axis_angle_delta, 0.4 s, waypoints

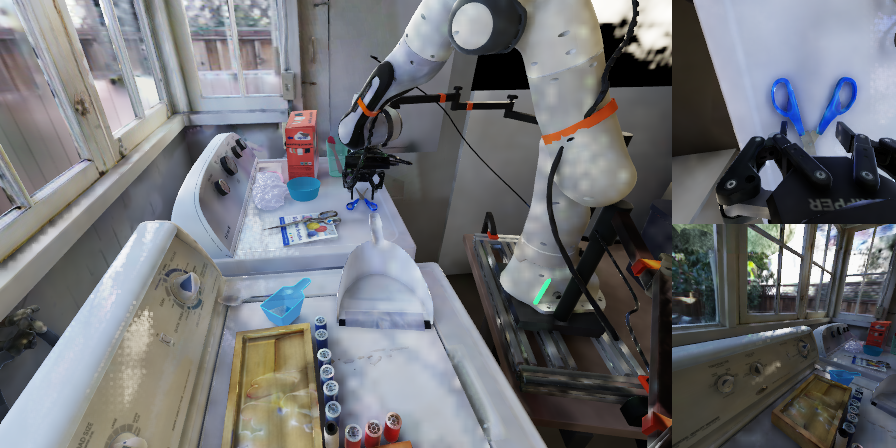R 444 -336 18, 0 0 -100, 100 9 0, 66. Camera 385 679 558, 12 -83 -54, -99 -15 0

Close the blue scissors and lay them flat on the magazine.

position: 0.1 -0.2 -1.2; rotation: -0.93 -0.33 0.16 0.4; gripper: 6.6
